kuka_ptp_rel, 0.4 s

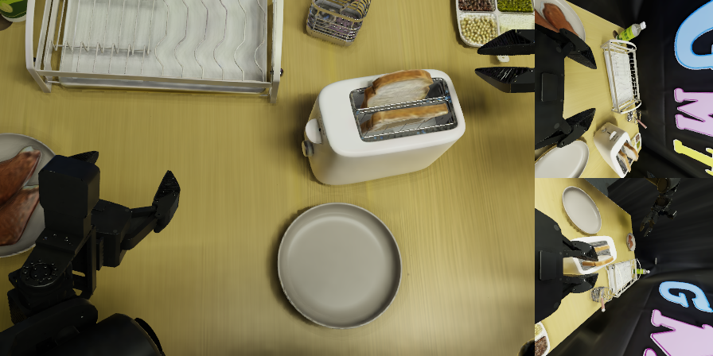R joints -24 -18 -5 -94 10 25 93, 512 -160 255, 21 88 -43, 97 -24 1, 28. L joints 20 9 28 -155 -14 74 -56, 373 330 235, 78 -23 -58, -28 -96 0, 92. Camera 152 211 927, 27 -8 -96, -3 -100 7

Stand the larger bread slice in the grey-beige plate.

R: PTP_REL {A1 -13.84, A2 -5.35, A3 20.17, A4 17.85, A5 -10.44, A6 -10.23, A7 0.50}
R: GRIP(27.5)
